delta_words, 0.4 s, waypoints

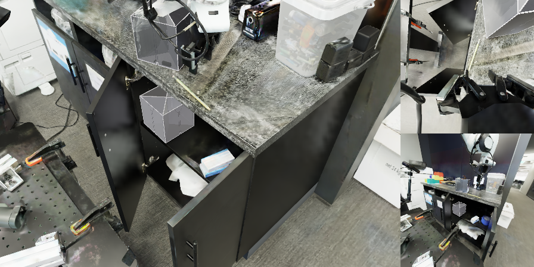R 0 527 742, -9 98 17, 57 -9 82, 61. Camera 1028, 0 73 68, 100 0 0

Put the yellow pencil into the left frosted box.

R right 27 down 43 near 51 tipaway 3 cw 18 tipleft 11 open 1
